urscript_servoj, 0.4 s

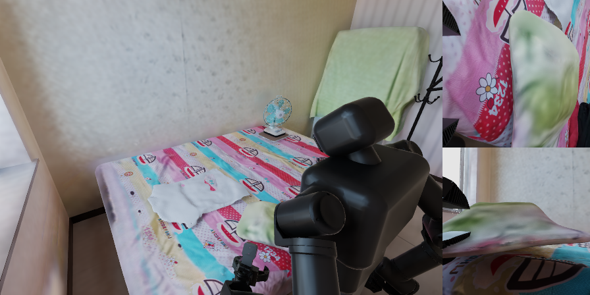R joints 42 -17 21 -75 -96 -8 71, 128 -187 66, 95 29 9, 8 3 -100, 28. L joints 42 33 -3 -117 -1 3 -37, 229 137 91, 41 -72 -56, -87 -50 0, 94. Camera -185 594 947, 74 -51 -45, -57 -82 0
servoj([0.7395, -0.2969, 0.3655, -1.3019, -1.6814, -0.1335, 1.2461]) # right
rq_move(178) # right
servoj([0.7271, 0.5743, -0.0592, -2.0362, -0.0255, 0.0491, -0.6477]) # left
rq_move(0) # left

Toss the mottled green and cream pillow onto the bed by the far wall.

servoj([0.9227, -0.3880, 0.2706, -1.7402, -1.7330, -0.1738, 1.0741]) # right
rq_move(255) # right
